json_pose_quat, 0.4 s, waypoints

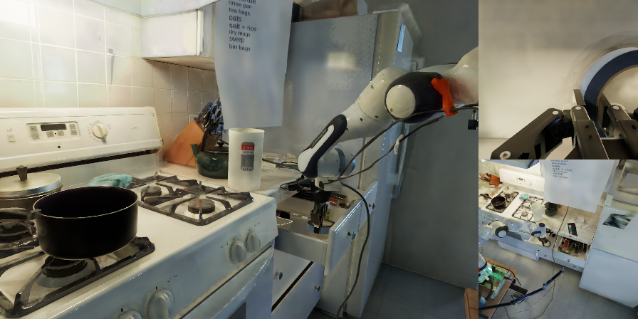R 575 -407 -147, -2 2 -100, 2 -100 -2, 18. Camera 248 643 317, 54 -82 -20, -83 -56 5
{"arm": {"position": [0.575, -0.407, -0.147], "rotation": [0.011, -1.000, -0.012, 0.011], "gripper": 0.018}}

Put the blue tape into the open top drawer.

{"arm": {"position": [0.583, -0.416, -0.167], "rotation": [0.000, -1.000, -0.026, 0.000], "gripper": 0.042}}
